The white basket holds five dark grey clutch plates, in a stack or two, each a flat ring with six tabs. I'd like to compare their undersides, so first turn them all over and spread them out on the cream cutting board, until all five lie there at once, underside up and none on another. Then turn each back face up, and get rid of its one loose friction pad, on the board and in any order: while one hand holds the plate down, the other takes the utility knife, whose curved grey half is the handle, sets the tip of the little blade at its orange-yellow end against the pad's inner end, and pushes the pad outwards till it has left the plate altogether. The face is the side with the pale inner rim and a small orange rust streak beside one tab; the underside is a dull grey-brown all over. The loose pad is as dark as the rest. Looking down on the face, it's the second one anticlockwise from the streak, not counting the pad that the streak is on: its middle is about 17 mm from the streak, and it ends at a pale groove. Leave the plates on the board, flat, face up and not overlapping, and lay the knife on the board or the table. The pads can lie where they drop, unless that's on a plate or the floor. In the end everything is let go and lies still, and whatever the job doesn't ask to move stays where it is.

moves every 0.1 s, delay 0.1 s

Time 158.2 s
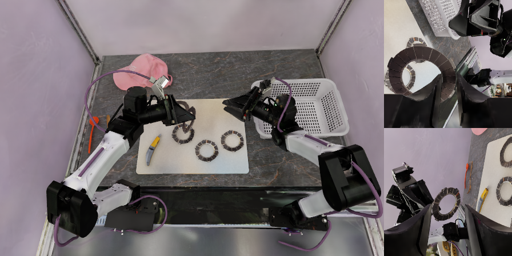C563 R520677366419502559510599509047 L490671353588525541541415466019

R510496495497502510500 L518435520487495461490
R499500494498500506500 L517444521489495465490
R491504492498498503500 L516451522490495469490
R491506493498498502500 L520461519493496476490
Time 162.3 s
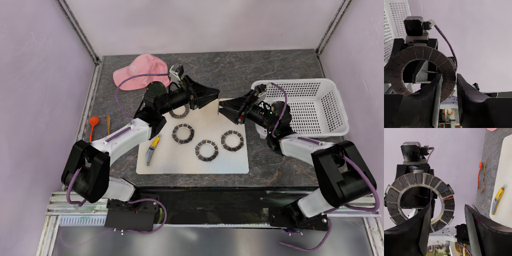C563 R513676364419497558502600508047 L509657363591497542499400494019

R498495508503501499500
R498495508
R498496506
R499499504
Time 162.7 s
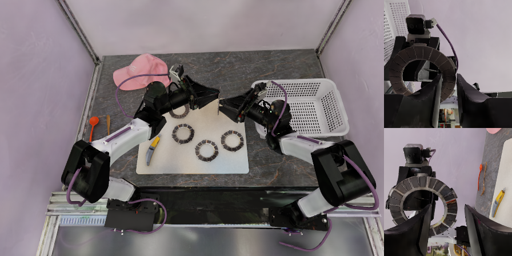C563 R513675365419496559502599510047 L509658363591497542499400494019

hold
R500502501
hold
hold
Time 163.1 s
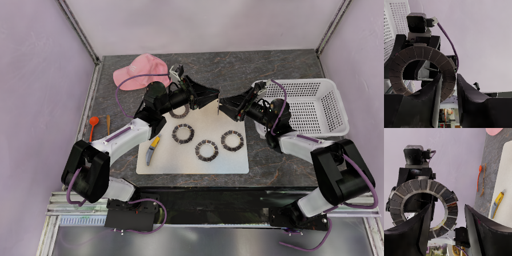C563 R513675366419496559503599510047 L509658363591497542500400494019

hold
hold
R500499500500500500460
R500499500500500500460
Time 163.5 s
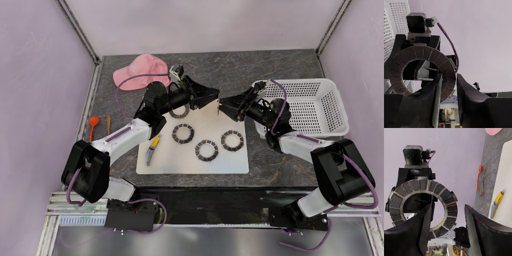C563 R513675366419496559503599510040 L509658363591497542500400494019

R500499500500500500466
R500497499500499501480
R500497499500499501480
R500497499500499501480
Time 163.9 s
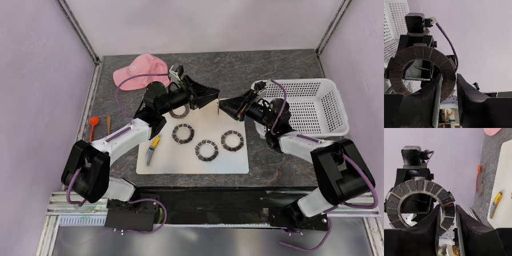C563 R513675366420497559504599510021 L509657363591496542499400494019

R500497499 L500501500500500501522
R500497500 L500501500500500501522
R500497500 L500501500500500501520
R500498500
hold
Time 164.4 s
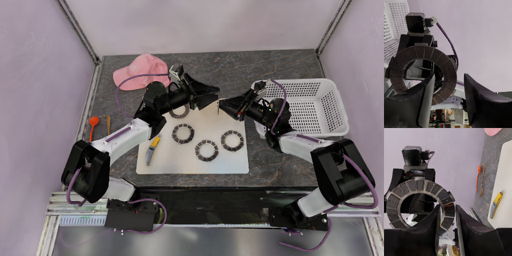C563 R513675366420497559504599510021 L509657363591497542499400494040

hold
hold
R505501498501500499490 L492499501
R508502497501500498490 L484499501
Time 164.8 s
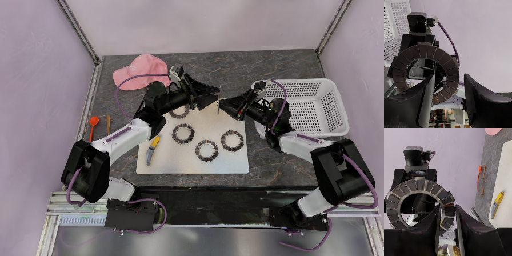C563 R513675366420497559503599510021 L509658363591498542500400494040

R506509494503498492490 L471499500501499499500
R503516491505497486490 L458500498501498499500
R497531487508494475490 L446500494501498498500
R492541484510492466490 L439499490502499498500
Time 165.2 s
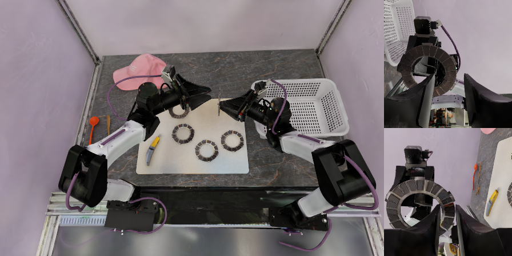C563 R513678365418503558511599511021 L498659364589498546501400494040

R484549480514488458490 L433501486502500498500
R477553476516483453490 L430501483502500498500
R476555472518478451490 L429501481503501499500
R481556472519476450490 L430501479504502500500
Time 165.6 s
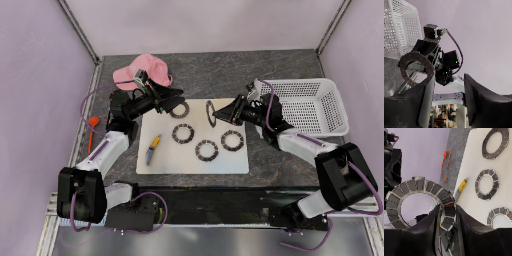C563 R507688361416523549540588525021 L477660363585496553500400493040

R485553475519474453490 L429503487503497501500
R485552476517473456490 L428506493502493502500
R485548477515471460490 L433508498500491502500
R486543478515469463490 L439508501499490501500
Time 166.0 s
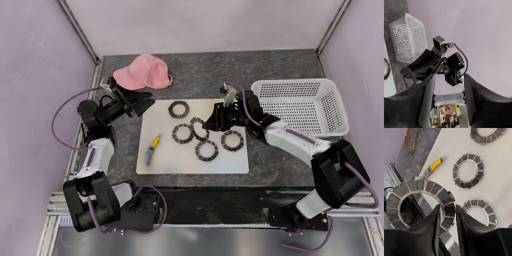C563 R496698353420550534560557556021 L449660363576495564503401489040

R487538479515468465490 L447511505496490499500
R488536479515466467490 L452511509495489498500
R489535478513465468490 L469506506496493498500
R490534478512463469490 L485502503498497499500
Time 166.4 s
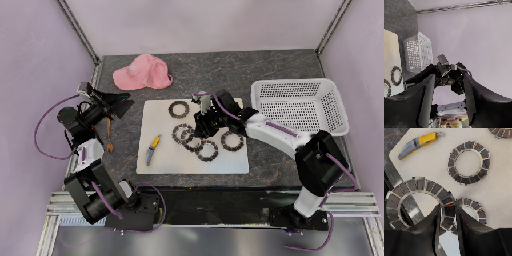C563 R488704350427565521553533578021 L434664365568497573503400492040

R490532479511463471490 L495498501
R491531480511462472490 L497498501
R484527484511465477490 L497498501
R478524488511468481490 L497498501
